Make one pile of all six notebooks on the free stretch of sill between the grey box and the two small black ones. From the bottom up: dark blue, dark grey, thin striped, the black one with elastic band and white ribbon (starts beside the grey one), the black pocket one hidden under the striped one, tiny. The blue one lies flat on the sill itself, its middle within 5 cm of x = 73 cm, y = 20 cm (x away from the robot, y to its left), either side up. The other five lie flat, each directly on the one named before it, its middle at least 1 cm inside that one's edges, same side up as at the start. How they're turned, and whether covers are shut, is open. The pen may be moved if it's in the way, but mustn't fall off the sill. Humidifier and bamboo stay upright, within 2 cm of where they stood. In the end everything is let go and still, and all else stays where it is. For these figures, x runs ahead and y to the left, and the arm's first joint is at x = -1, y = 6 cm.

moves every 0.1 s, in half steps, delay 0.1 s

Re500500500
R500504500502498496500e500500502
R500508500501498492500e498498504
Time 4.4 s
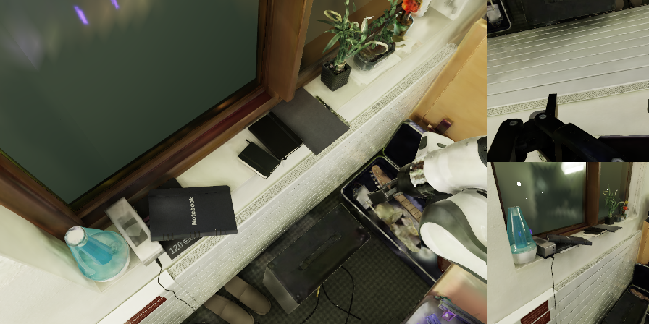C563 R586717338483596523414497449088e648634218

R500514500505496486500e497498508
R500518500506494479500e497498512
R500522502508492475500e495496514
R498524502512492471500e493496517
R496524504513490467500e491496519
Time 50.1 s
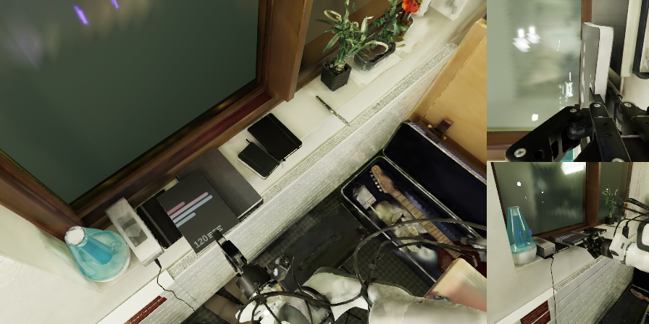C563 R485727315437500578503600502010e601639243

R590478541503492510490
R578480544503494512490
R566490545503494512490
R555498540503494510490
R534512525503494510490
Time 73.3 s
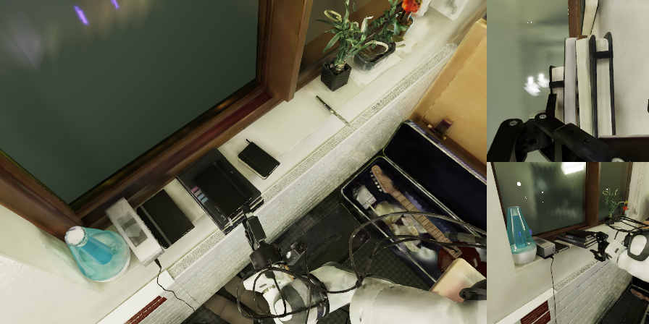C563 R497738335460497591497600502088e590645246

R487510517495500492500
R491510513495500492500
R493510511497500492500
R495510510497500492500
R495508508497500492500
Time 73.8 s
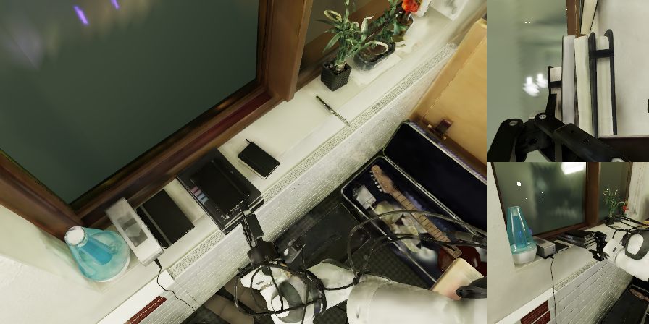C563 R496739337460498591498600501088e590645247

R496504506
R498502502
hold
hold
hold
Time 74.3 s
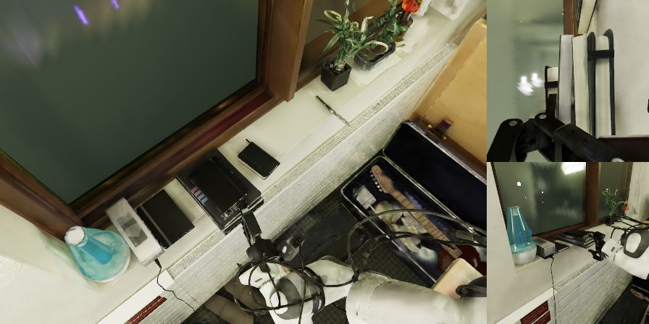C563 R496739338459500591501600500088e590645247

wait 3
R514494479
R525488460
R529484431500498502500
R530476405500496502500
R532468401502496502500
R509468407502492504500
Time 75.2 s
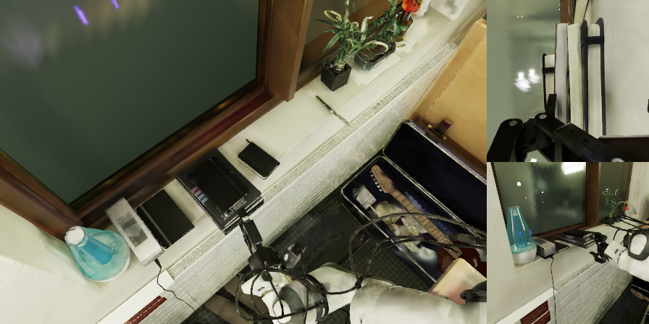C563 R496740328456502590502600499088e591644245

R485470417504488504500
R464476427504486504500
R472480448504490502500
R458484453504488502500
R444484454504486502500
